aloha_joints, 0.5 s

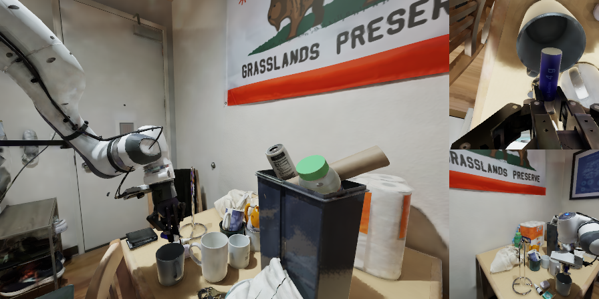R joints 6 -4 6 -144 -28 136 104, 453 38 152, 6 -32 -95, 95 31 -4, 18. Camera 248 -463 481, 63 77 -12, 78 -63 0
[0.098, -0.072, 0.112, -2.516, -0.489, 2.377, 1.807, 0.21]

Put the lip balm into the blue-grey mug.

[0.107, -0.030, 0.134, -2.518, -0.545, 2.413, 1.955, 0.00]
